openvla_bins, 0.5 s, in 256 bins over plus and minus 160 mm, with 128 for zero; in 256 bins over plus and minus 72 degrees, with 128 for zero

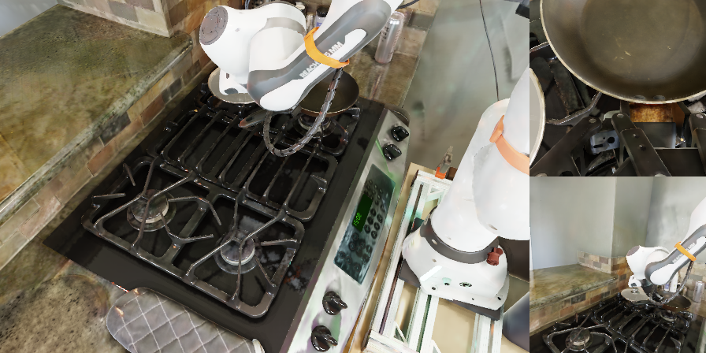R 64 -176 874, 44 22 87, 61 64 -47, 41. Camera 685, 0 -61 -79

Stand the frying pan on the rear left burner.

128 122 121 128 128 128 5
